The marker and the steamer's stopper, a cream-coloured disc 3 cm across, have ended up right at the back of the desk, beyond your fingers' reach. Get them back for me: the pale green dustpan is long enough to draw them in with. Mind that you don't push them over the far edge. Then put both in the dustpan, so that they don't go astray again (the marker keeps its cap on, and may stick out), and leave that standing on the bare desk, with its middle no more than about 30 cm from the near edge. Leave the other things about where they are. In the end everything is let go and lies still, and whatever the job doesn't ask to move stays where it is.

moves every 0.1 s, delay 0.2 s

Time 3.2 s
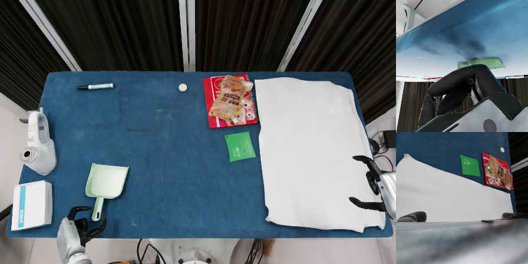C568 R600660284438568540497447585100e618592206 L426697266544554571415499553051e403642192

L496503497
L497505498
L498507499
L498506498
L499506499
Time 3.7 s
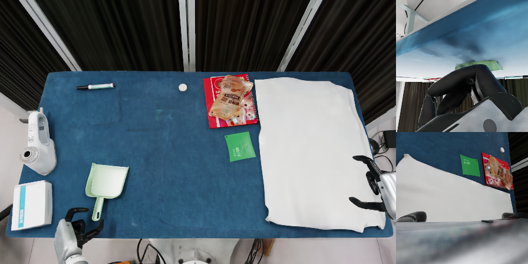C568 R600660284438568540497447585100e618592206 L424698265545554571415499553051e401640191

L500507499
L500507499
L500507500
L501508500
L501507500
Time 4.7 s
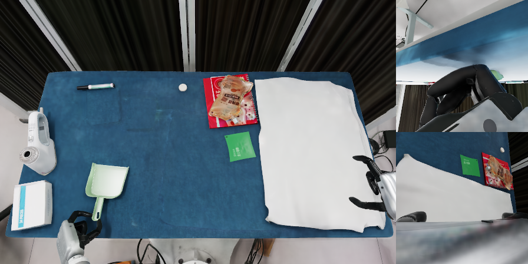C568 R600660284438568540497447585100e618592206 L424703265545555571416500554021e402641191

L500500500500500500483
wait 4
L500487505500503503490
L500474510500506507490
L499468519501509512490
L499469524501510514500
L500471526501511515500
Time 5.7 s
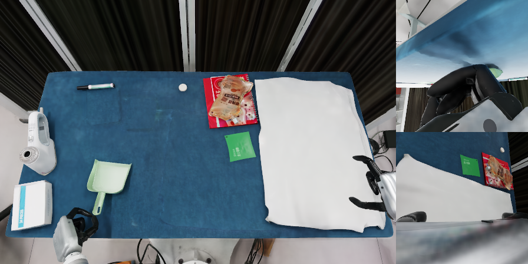C568 R600660284438568540497447585100e618592206 L424697267545559567420494559000e400640194

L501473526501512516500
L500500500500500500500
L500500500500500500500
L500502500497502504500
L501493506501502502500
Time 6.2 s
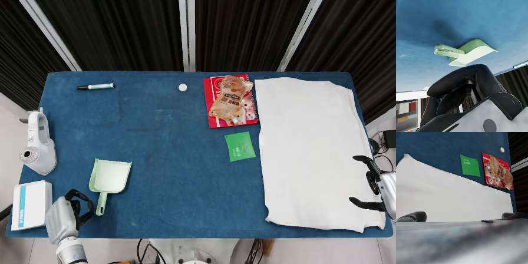C568 R600660284438568540497447585100e618592206 L424689275542566562430481569000e397637201

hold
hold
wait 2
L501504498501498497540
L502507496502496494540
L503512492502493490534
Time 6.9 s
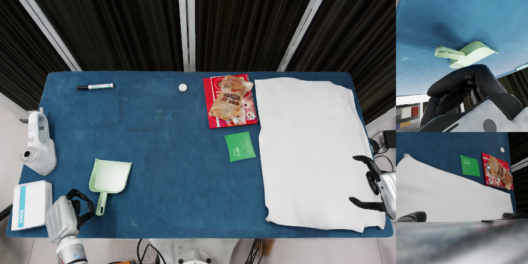C568 R600660284438568540497447585100e618592206 L424688276541568560432479570000e397637202

L504514491503492488515
L503511493501495492508
L502509494501496494500
L502508494502495492500
L503509494501496493500
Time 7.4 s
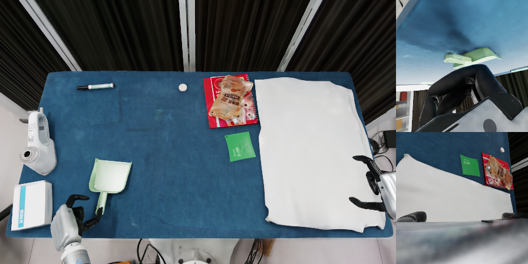C568 R600660284438568540497447585100e618592206 L425692273544559567423488562042e400640197

L503508495500497495500
L502507496501497495500
L502507495501496494500
L502508495501496494500
L502506496501497495500
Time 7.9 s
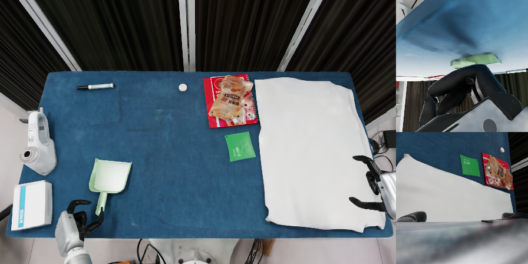C568 R600660284438568540497447585100e618592206 L425696270546551573417496555042e402641194

L501504498
L501502499
hold
hold
L501504500499498500500
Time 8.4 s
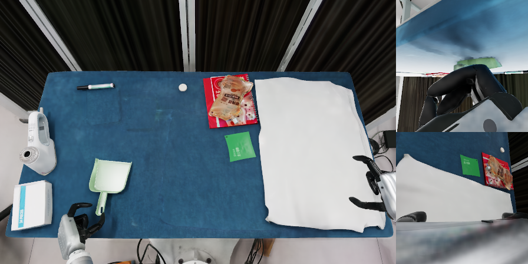C568 R600660284438568540497447585100e618592206 L426697269546548575415499553042e403642193

L501507500499496500500
L500506500500495500500
L500506500500494500500
L500507500500494500500
L500506500500495500500
L499506499500495500500
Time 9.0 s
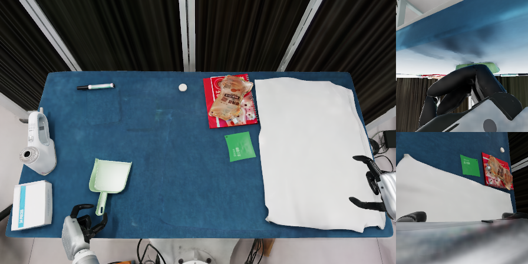C568 R600660284438568540497447585100e618592206 L427700269541549577412500547042e407645193

L499507500500494500500
L499507500499494500500e511508508
L500503500500496500460e505504508
L500500501500499500460
L500500500500500500480
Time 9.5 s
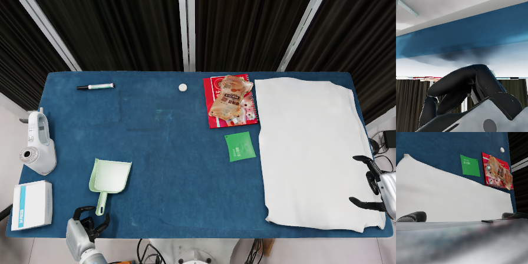C568 R600660284438568540497447585100e618592206 L427703269534549580408500539033e413649194

L500500500500500500483
L499500500500500500483
L499500500500500500483
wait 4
L500498500500503500490
L500496500500505501490
L500489503500511502490
L501484506500516504490
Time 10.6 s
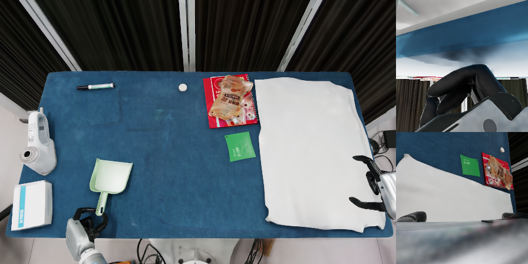C568 R600660284438568540497447585100e618592206 L426703269535549580409500540021e411648195

L499477512501517508490
L499473516501517512490
L500470522502514514490
L501471525502512516490
L501471528503511516490
